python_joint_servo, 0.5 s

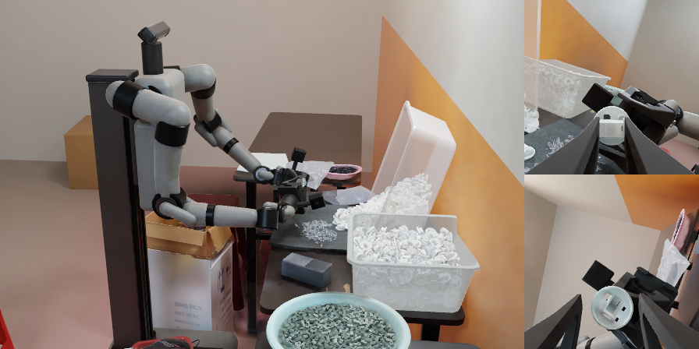R joints 17 0 -3 -104 55 65 -45, 426 64 135, 32 90 29, 27 21 -94, 45. L joints -2 49 -35 -92 66 -29 -65, 421 90 136, 31 -89 33, -93 -21 29, 20. Camera 471 -1757 830, -9 94 -34, 100 9 0
right.servo_j([0.289, -0.001, -0.046, -1.812, 0.967, 1.138, -0.787])
right.gripper.move(0.045)
left.servo_j([-0.033, 0.852, -0.604, -1.606, 1.154, -0.500, -1.143])
left.gripper.move(0.020)

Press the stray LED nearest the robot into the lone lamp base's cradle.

right.servo_j([0.296, 0.064, -0.004, -1.831, 0.980, 1.149, -0.835])
right.gripper.move(0.046)
left.servo_j([-0.017, 0.874, -0.592, -1.598, 1.174, -0.511, -1.175])
left.gripper.move(0.015)
